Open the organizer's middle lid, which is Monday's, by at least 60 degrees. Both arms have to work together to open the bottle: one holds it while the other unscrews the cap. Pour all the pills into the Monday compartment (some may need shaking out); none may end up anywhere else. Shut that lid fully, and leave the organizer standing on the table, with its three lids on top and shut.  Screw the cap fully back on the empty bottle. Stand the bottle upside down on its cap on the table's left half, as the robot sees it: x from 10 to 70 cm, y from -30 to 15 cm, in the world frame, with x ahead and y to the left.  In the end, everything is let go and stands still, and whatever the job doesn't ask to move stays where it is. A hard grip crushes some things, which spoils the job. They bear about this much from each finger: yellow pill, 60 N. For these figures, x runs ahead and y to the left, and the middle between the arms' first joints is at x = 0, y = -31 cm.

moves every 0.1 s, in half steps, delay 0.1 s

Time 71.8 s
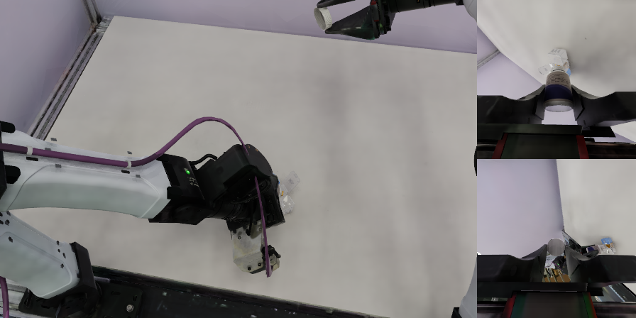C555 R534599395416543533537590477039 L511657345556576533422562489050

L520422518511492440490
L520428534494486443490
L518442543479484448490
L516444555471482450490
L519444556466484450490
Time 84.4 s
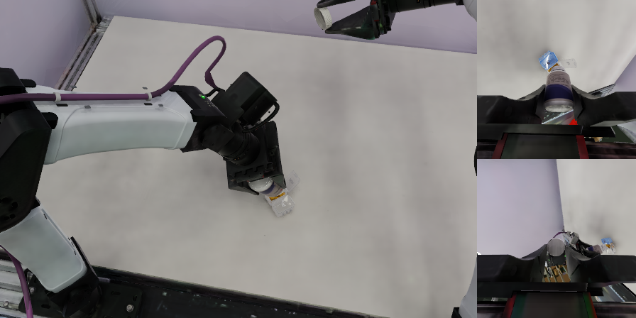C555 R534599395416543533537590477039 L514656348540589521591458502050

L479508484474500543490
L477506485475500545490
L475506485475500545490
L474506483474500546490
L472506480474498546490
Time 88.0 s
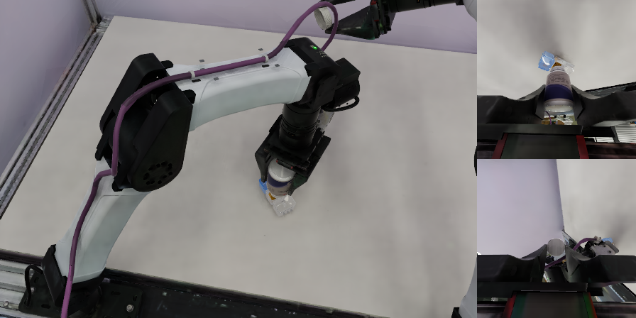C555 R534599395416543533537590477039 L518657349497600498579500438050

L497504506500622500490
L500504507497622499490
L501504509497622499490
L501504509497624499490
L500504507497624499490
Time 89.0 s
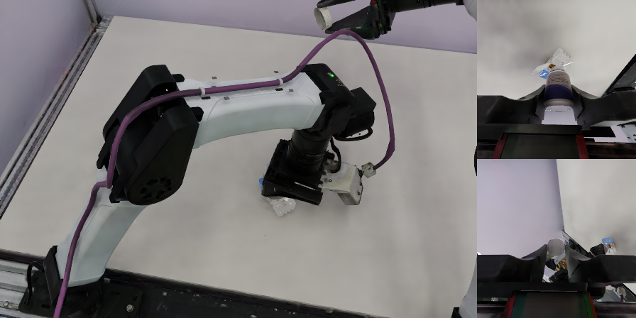C555 R534599395416543533537590477039 L516659349492600497452494412050

L513486506498624489490
L515486505498624489490
L515486505499592491490
L516486504501560490490
L515488503501532490490
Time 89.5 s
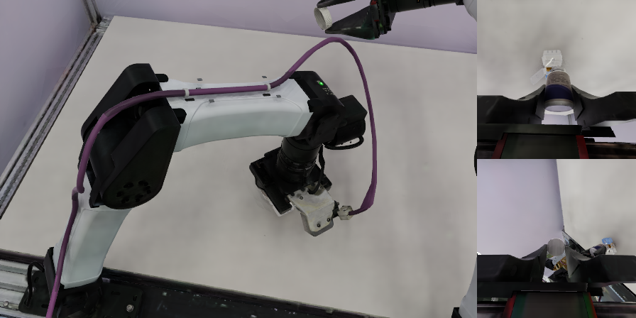C555 R534599395416543533537590477039 L517658350494600499410494456050

L511492498500518493490
L508490498500510493490
L505488497500508493490
L505488497500504496490
L502492496
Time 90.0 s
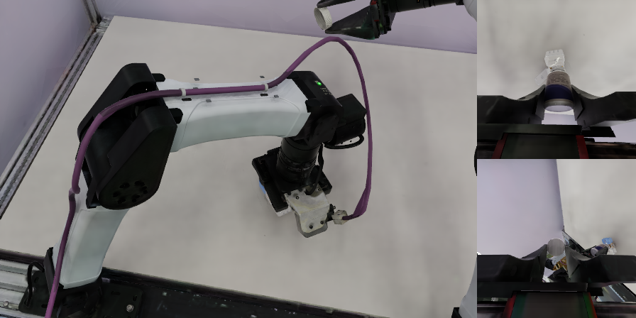C555 R534599395416543533537590477039 L517657350496600500408496462050

L502498496
L502500496
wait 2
L508500502501510495490
L513498506506522490490
L516498511511534487490
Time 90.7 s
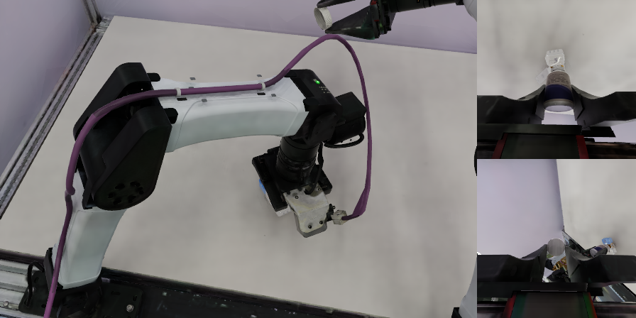C555 R534599395416543533537590477039 L518657350497600500406497465050

L519494512512540486490
L517492513515526482490
L513494511516510479490
L508496509518500475490
L508492509520498472490
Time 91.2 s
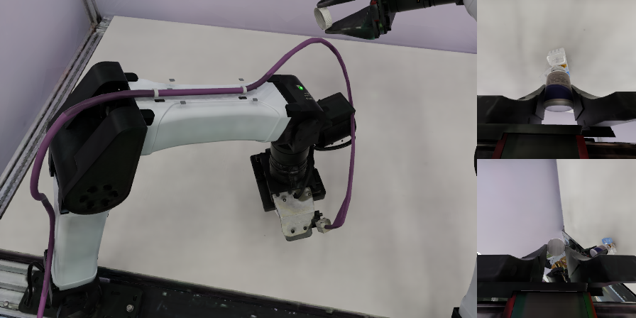C555 R534599395416543533537590477039 L518656349507600505403508478050

L509490511522498471490
L510488513523496468490
L511488515524496470490
L509492516522496471490
L512490516522496471490
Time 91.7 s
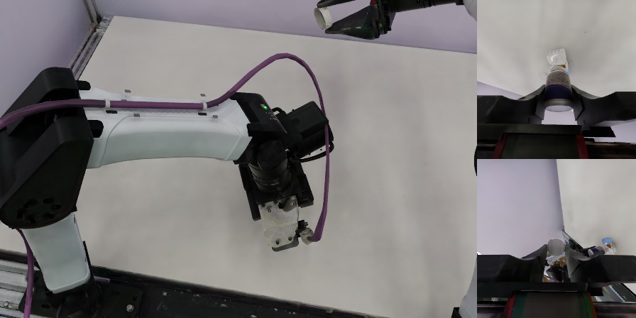C555 R534599395416543533537590477039 L516655348523596514405525480050

L510490517522494471490
L512490516522494471490
L512488516522494471490
L513488518521494469490
L513486518523494468490
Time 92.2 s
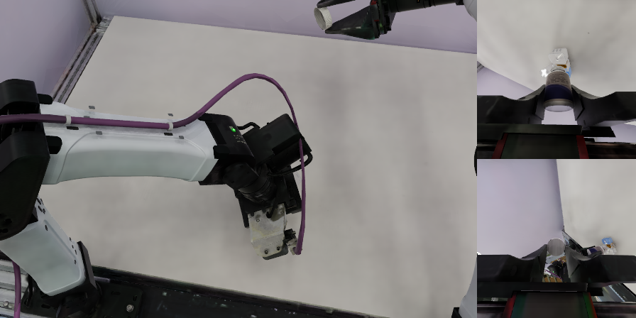C555 R534599395416543533537590477039 L515655347536591522410540484050

L513484518524494465490
L516480519524494462490
L516478519527494459490
L517474520529494458490
L515460514528494453490
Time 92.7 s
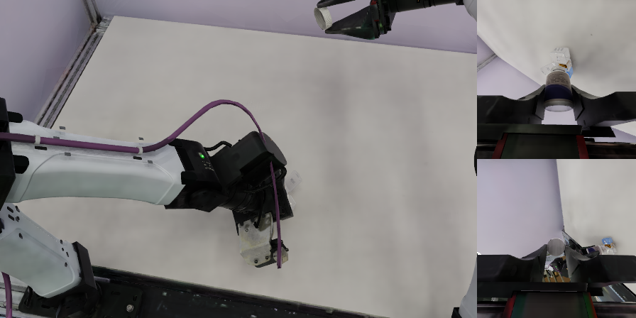C555 R534599395416543533537590477039 L513656346552580531419557489050

L515446510527494447490
L514438512518492443490
L511436519508490442490
L513442534491484445490
L509454543475482450490
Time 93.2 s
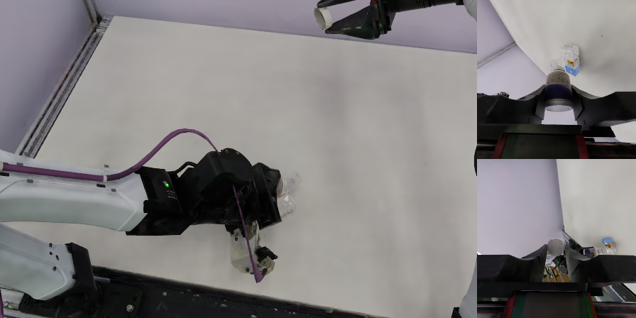C555 R534599395416543533537590477039 L513649346569562536436577490050

L511456554467480452490
L512456556463482452490
L519448556464484451490
L526436559465484449490
L529428564466486446490
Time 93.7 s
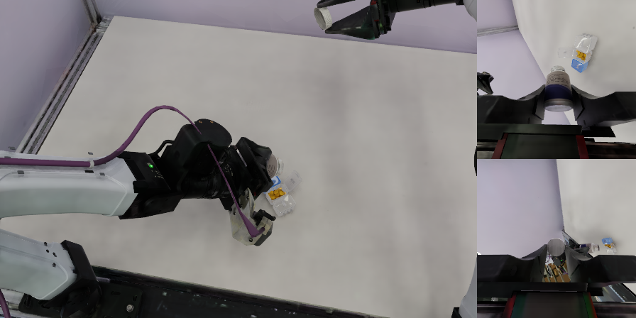C555 R534599395416543533537590477039 L510645355576555533454583468050

L528432567464488447490
L524436569463490450490
L523438567463490450490
L523434567463492450490
L523432570463494450490
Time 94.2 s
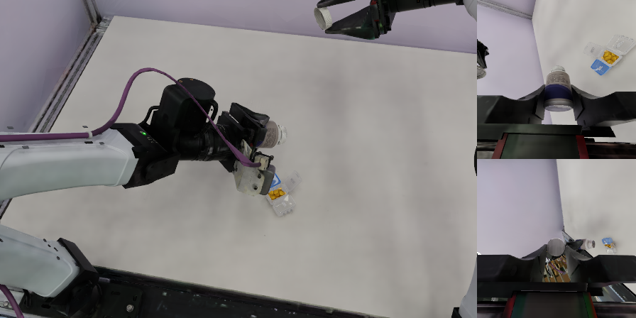C555 R534599395416543533537590477039 L511637366585542531479582446050

L520430574463496450490
L520430577463498450490
L517430576463500450490
L516430579463502452490
L513428581463504452490
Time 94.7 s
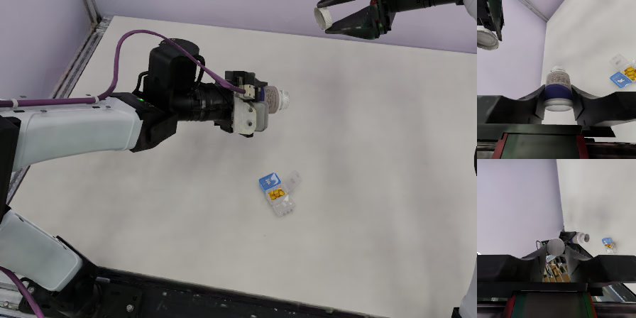C555 R534599395416543533537590477039 L512627381593525527503567426050

L512426583461506453490
L507438575471504462490
L506454561479504473490
L504466546489502481490
L503474540492502486490
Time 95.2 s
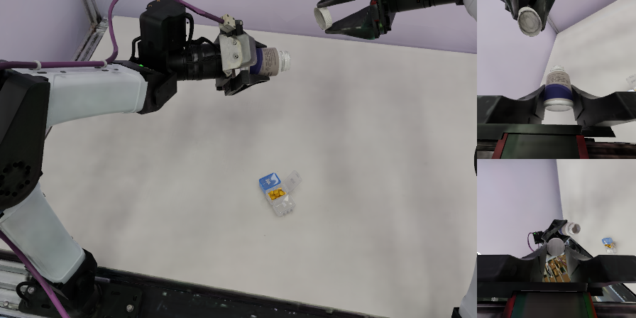C555 R534599395416543533537590477039 L513620392596514523512554417050

L498480540496500489490
L497484541497498490490
L496486540498496489490
L497486539499496491490
L497484541499496491490
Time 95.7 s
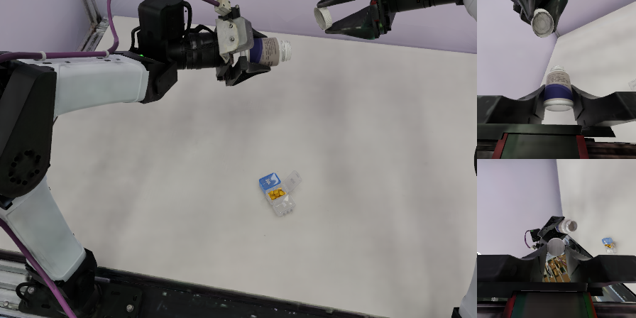C555 R534599395416543533537590477039 L513618395597511522514550415050

L497484539500496493490
L497488534500496493490
L496494528501496495490
L496496525501498495490
L496496525501498495490
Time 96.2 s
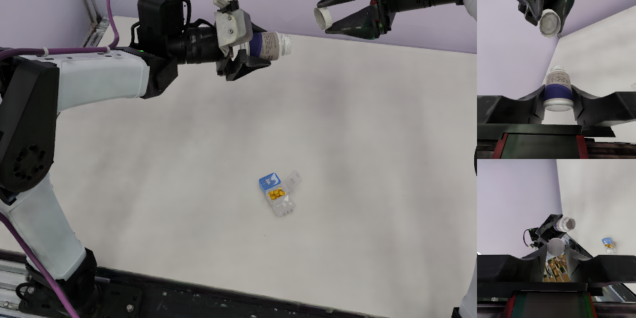C555 R534599395416543533537590477039 L513617397597510523515550414050

L497494527501496495490
L497496523
L498494513
L500492507
L500494504
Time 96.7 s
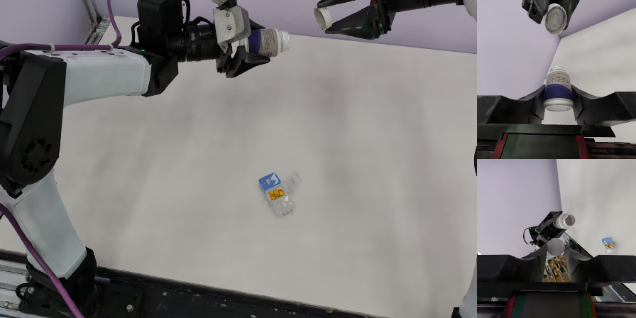C555 R534599395416543533537590477039 L512616399597508524517549415050

L499498503
hold
L498504501
L498504501
L498504501
L498504501
L498504501
L498504501
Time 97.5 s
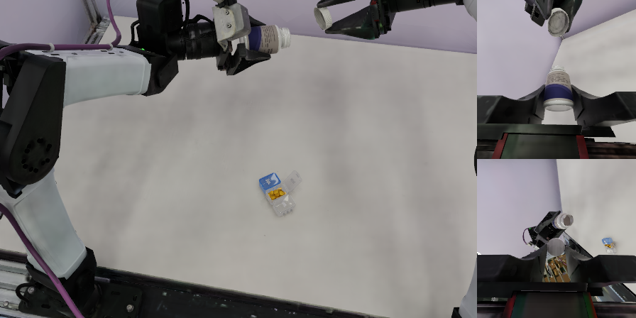C555 R534599395416543533537590477039 L512616400597507524517550415050

L500504500
L500504500
L500504500
L500504500
hold
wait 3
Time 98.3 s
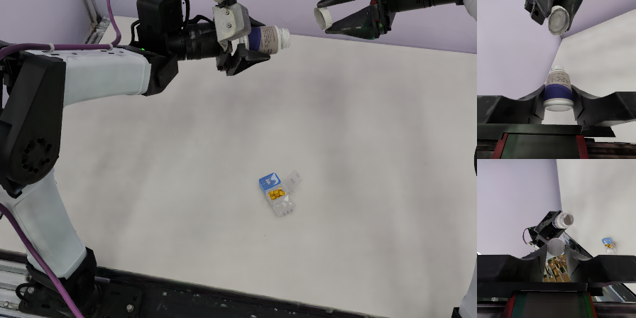C555 R534599395416543533537590477039 L512616400597508524517549415050

hold
L506484483499492491490
L512468465496484481490
L518454448493478472490
L523434436492478463490
L522412438497478455490
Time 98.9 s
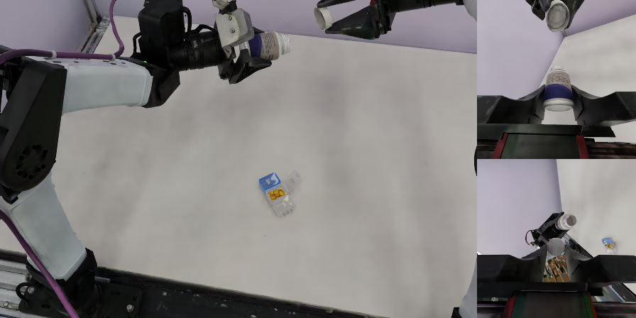C555 R534599395416543533537590477039 L514617395595505532527542413050

L513406448498478450490
L514418461497480451490
L522426471496486454490
L520438483500492465490
L516452491502496476490
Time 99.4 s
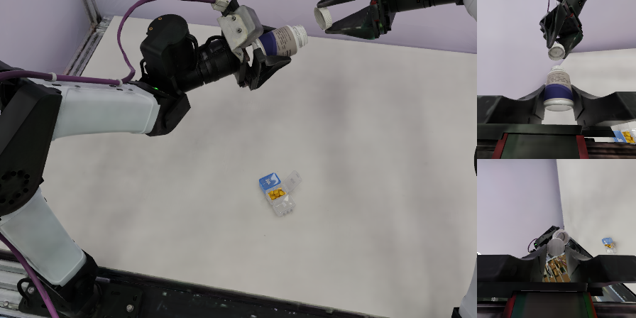C555 R534599395416543533537590477039 L519606389590485540543532416050

L512470497503498485490
L514480501501498490490
L513478499503500489490
L510474497504500491490
L508474493504500491490
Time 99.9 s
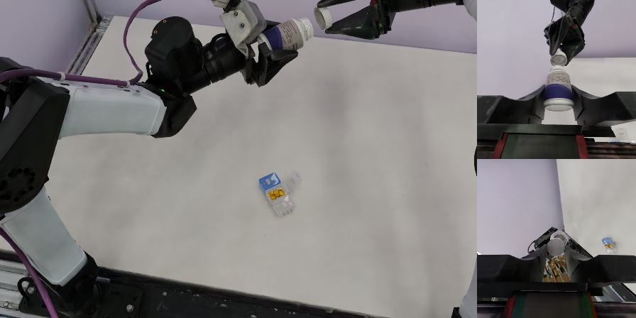C555 R534599395416543533537590477039 L521606390589483542545530416050

L507474491505500492490
L507474491505502492490
L508474490505502492490
L507474491505502492490
L503480494506500494490
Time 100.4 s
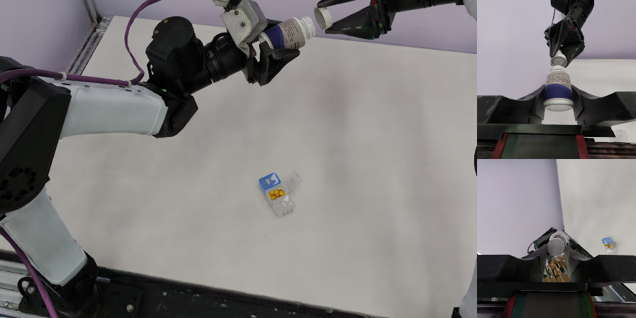C555 R534599395416543533537590477039 L522604389589481541546530416050

L501486497
L497492499
hold
hold
hold
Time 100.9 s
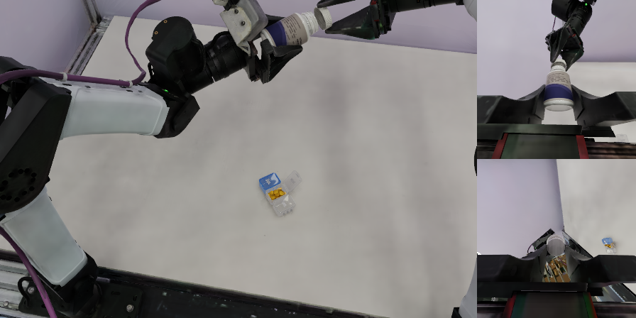C555 R534599395416543533537590477039 L522602389588479541546530417050

hold
L503502501
L507504500498502501490
L509502499
L510502501
L511504503
L509508504
L510512506
L509514507
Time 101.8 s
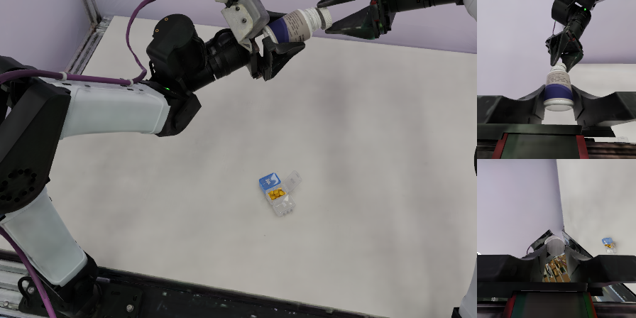C555 R534599395416543533537590477039 L523600389588477541546531417050

L509516507497502502490
L509520507
L511522507
L511520507
L511514507
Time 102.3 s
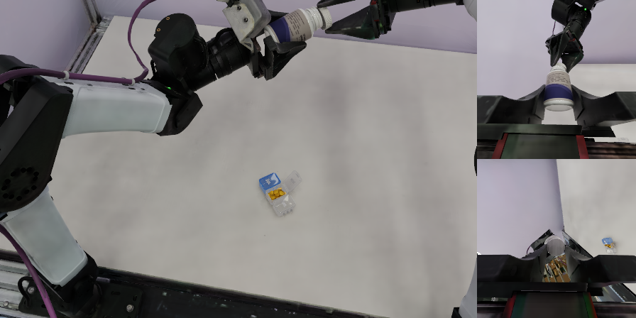C555 R534599395416543533537590477039 L523601389589477541546531417050

L510512506
L513512506
L513514506
L516514507
L517514509497502502490
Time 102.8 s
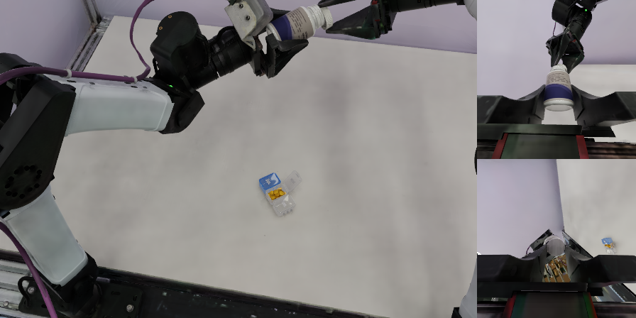C555 R535599396416543534537590477039 L524600390588477540546531417050

R496500498 L516516507
R495500499 L513514506
R494500497 L511512503
R494500497 L508508502
R494500497 L508508502
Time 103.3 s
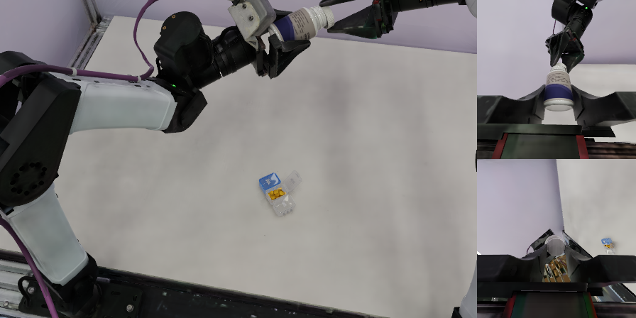C555 R535599396416543534537590477039 L525601390589477540546531417050

R494500497 L508508502
R494500497 L508508502
R494500497 L506506503
R496500498
R505500501 L500504500
R505500501
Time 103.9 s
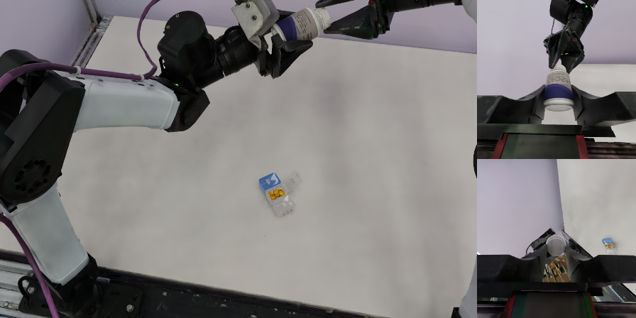C555 R534599395416543533537590477039 L526601391589478540545530416050

R505500501 L502504499
R505500501 L503504501
R505500501 L503504501
R505500501 L503502501522496510490
R504500500 L503502501544490520490
R504500500 L503504501564484530490
L500502500576480534490
L499504498581476536490
L496504498584476536490
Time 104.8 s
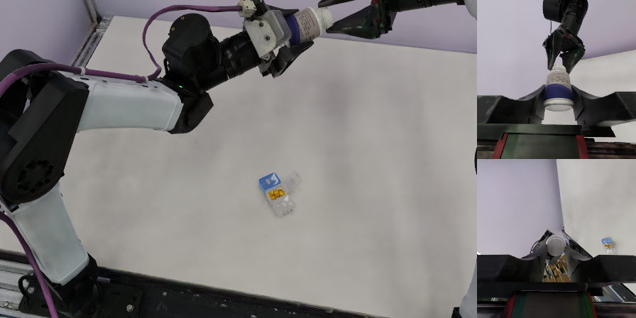C555 R535599396416543534537590477039 L527601392589478539544563436050

R496500498 L494504497587474537490
R494500497 L492504495587476537490
R494500497 L492504495589476536490
R494500497 L494504494589476536490
R494500497 L493506492590474538490
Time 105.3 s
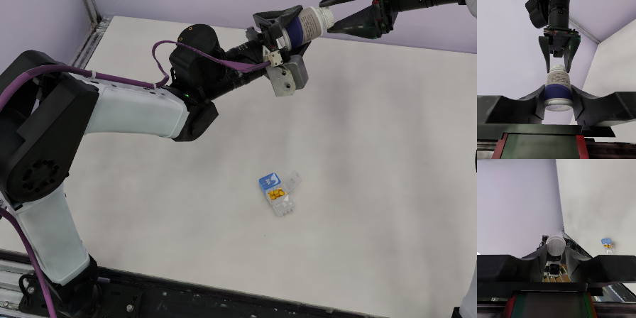C555 R535599396417543535537590477039 L527601392589478539534590473050

R494500497 L493504492590474538490
R494500494 L492506491588474539490
R494500494 L494506490589474541490
R496502493 L494510490593474543490
R496504493 L496512489593474543490
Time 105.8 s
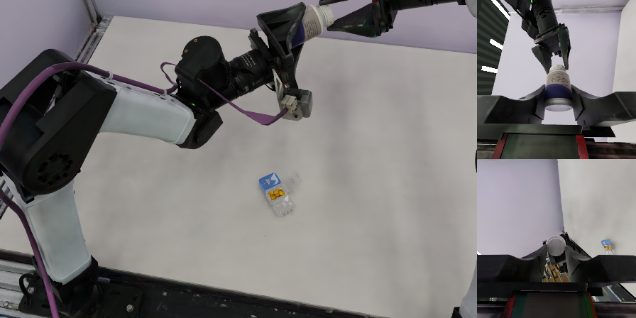C555 R535598396416542535536591479039 L527600392588476540517596520050

R496506493 L497512490571480535490
R496506493 L497512490547486525490
R496504493 L495512491527492519490
R497506495 L495514491520494514490
R497506495493500500490 L495514491518496515490
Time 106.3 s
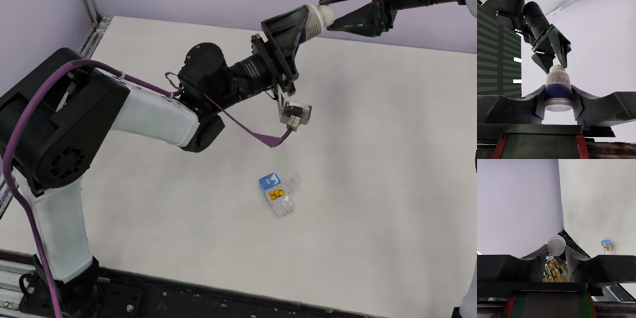C555 R535598396416541535537591480039 L527600392588475540506590543050

R497506495493502500490 L495514491517496513490
R497506495493502500490 L496514493515496514490
R498506497493502500490 L499512494513496511490
R501504497491504501490 L501510495511498510490
R502502499493504500490 L501508495508498509490
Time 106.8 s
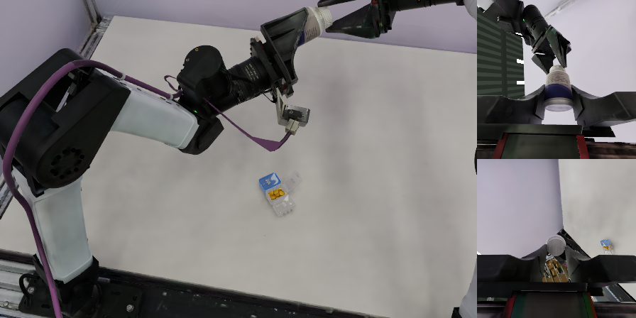C555 R534599396416542534537591480039 L527601391588475540502588548050

R503500501496504500490 L501508497504500507490
L502506499
R502496503 L503504501
R502494503 L503502501495504499490
R502492503507500500490 L502498499494504497490
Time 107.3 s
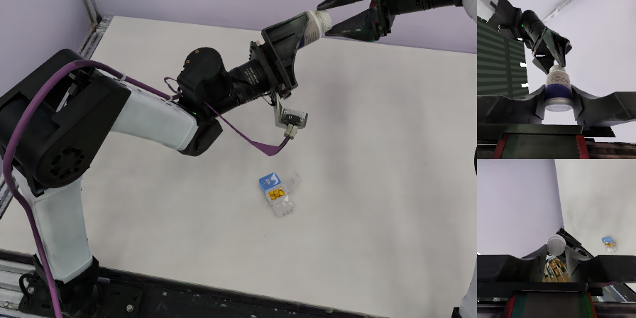C555 R534601395416544533537589474038 L527602391589477541498585552050

R502490503507498500490 L502498499494504497490
R500488504509498499490 L502496499494502497490
R502488503509498499490 L502496499494502497490
R502488503509498499490 L500496500495502496490
R499488503507498500490
R499490503509498499490
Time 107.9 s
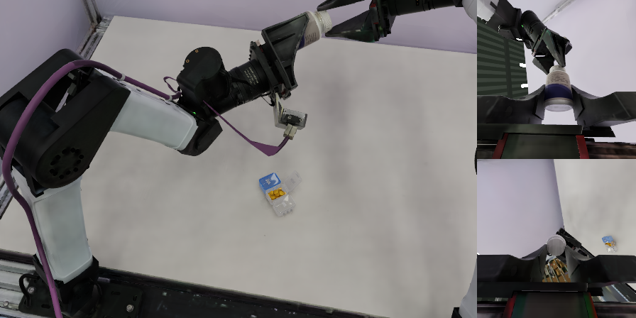C555 R535601395417545533537589473038 L527602390589477540499586551050

R500490504510498501490
R500492504508498502490
R500492504508498502490
R500492504507498500490
R500492504507498500490 L501500502509496504490
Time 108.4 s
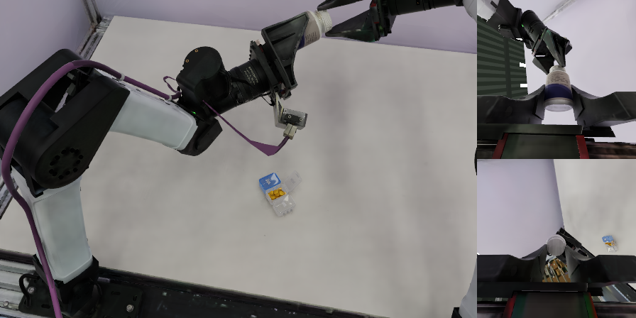C555 R534600395417545533537589473038 L527602390589477540500586551050

R500492504507498500490 L501500502521494508490
R500494504507498500490 L501502502519494509490
R502496503 L502504503517494509490
R502498503 L504504502513496506490
R502500503 L504506502510496506490
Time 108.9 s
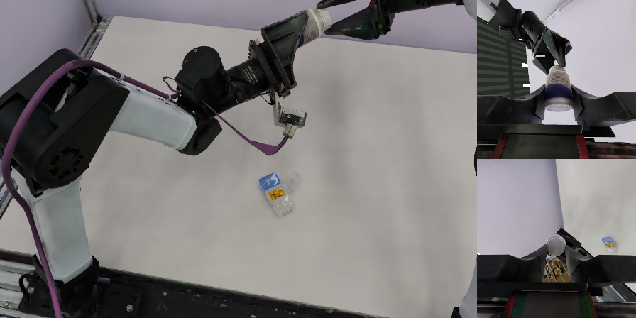C555 R534599395416543533537590476038 L526601390589476540498584554050

R502502503 L504506502510496506490
R504502502 L504508502509496507490
R504502502 L502508503508498505490
R504504502 L502510503505498504490
R504506502 L504510502
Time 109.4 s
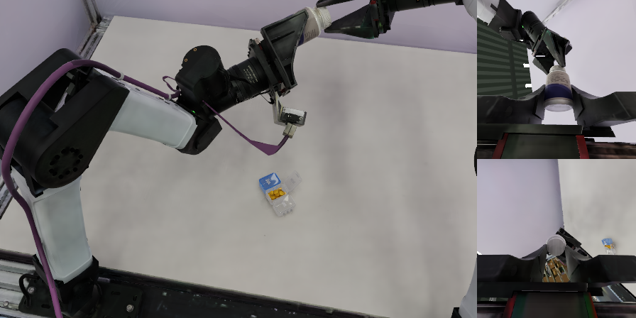C555 R534599395416542534537591480038 L526600391588476540497582557050

R504506500495504499490 L504510500
R504506500493504500490 L503510501
R504506500493504500490 L503510501
R504506500493504500490 L503510501
R504506500493504500490 L503510501
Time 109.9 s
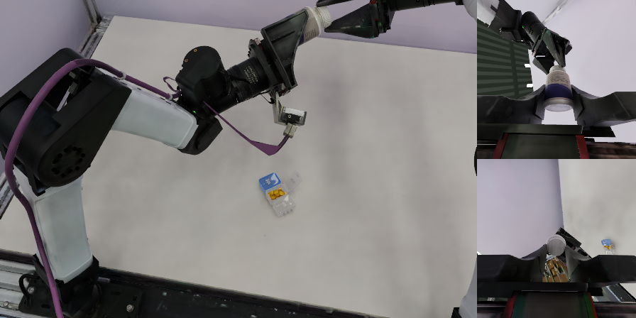C555 R534599395416542534537591480038 L526600391588475540496581558050

R503506501493502500490 L503510501
R502506499493502500490 L503510501
R502506499493502500490 L503510501
R500504500 L501510502
L501508502
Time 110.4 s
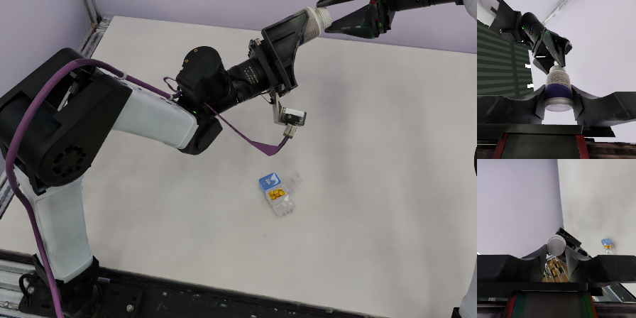C555 R534599395416543534538590478038 L527600391588476540496581558050

L501508502
L499508503
L499508503
L499508503
L499508503
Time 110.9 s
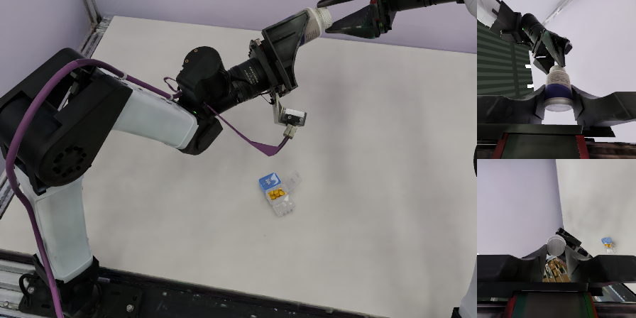C555 R534599395417544534538590477038 L527600390588476540496581559050

L499508503
L499506503
L498504501
hold
hold
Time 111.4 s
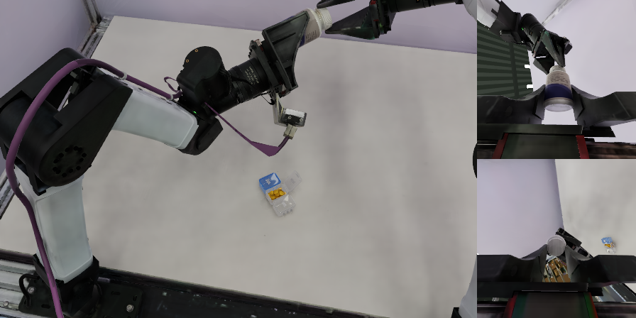C555 R534600396417544533537589475038 L527601391589476540496581558050

hold
R499498498503498501521
R499498498504498502521
R499498498503498501520
L497490499
R499500498506498499500 L496488498
L496488498
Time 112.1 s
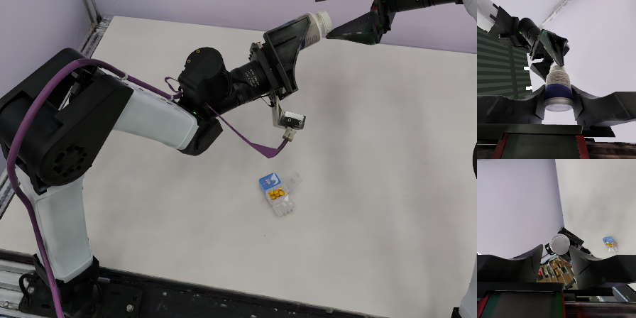C555 R534599395416544533537589474058 L527603391589479540493582557050

L496488498
L496486498
L497484499
R502496499 L475492489
R503496498 L453498479
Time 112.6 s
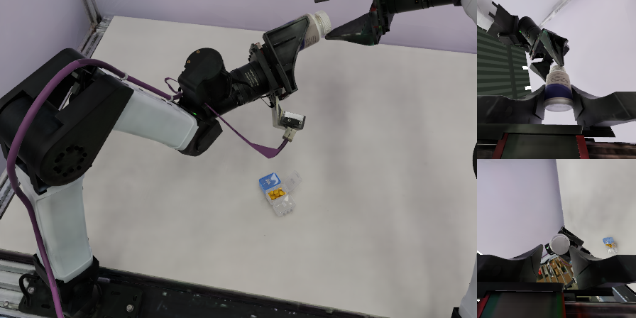C555 R534600396416543533536590475058 L527604391589479541494582556050

R503496498 L438514474490498503490
R502492499 L435524476477496511490
R501494497 L444506484471492514490
L453484491472490512490
R503508501 L460492498470486516490
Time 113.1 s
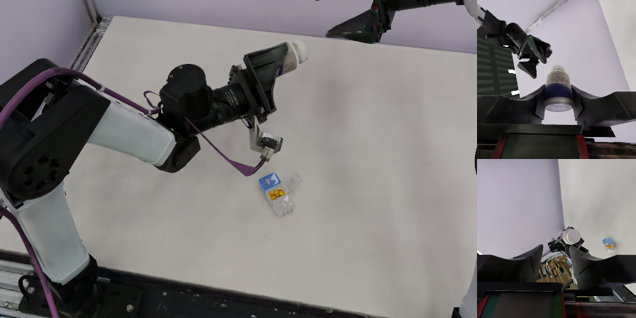C555 R534598395416542534536591479058 L517613386589497545483590539050

R502512503 L459518505464484521490
R502512503 L458538511458482527490
R501512502 L455542510458480527490
R501512502 L455534510458480527490
R501512502 L458522511462480527490
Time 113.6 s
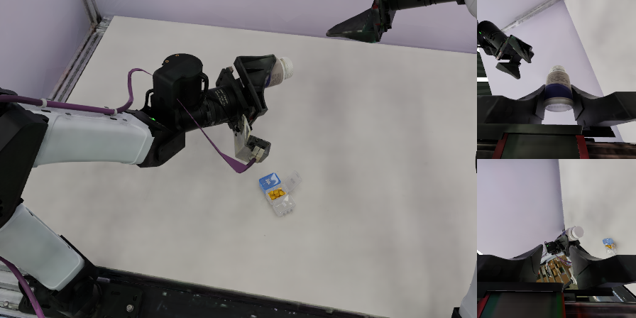C555 R534598395416542534536591479058 L511624385584525548465593513050

R502510503 L460508514466480525490
R501510502 L461502516469480525490
R501508502 L459506513469480525490
R499508503 L457508514468480528490
R500506504 L456510512469480530490
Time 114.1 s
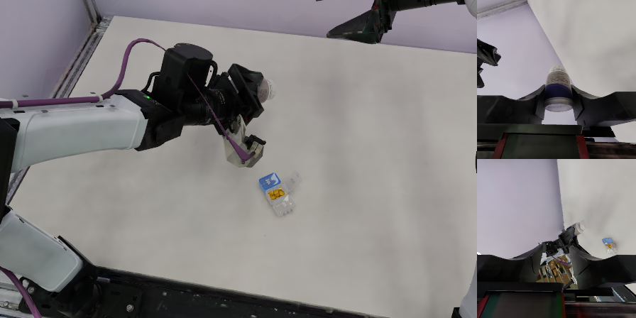C555 R534598395416543534537590477058 L505634385571553545447584485050

R499506503 L458512511469480530490
R499504503 L458522511468480533490
R499504503 L457534509466480536490
R499504503 L457534509466482536490
R500504504 L457530509468482537490
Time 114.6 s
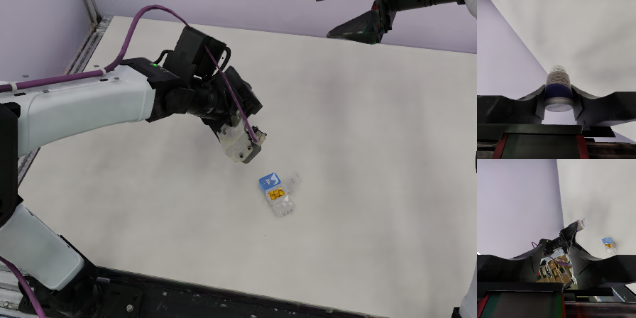C555 R534598395416543534537590477058 L499641385553577536434564462050

R500504504 L457528506468484537490
R501504502 L459528505469484539490
R500500500 L464530505469484539490
R499496498 L467530503470484541490
R499496498 L473530502471486538490
